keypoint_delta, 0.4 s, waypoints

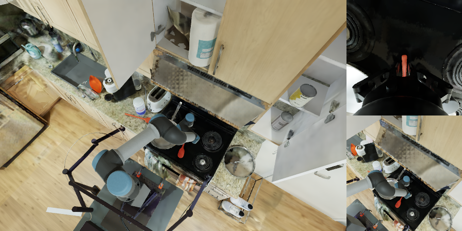R 144 1741 739, 0 100 0, 95 0 -33, 28. Camera 1825, 0 89 46, 100 0 0

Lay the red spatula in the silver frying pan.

R500511499503501499495501502
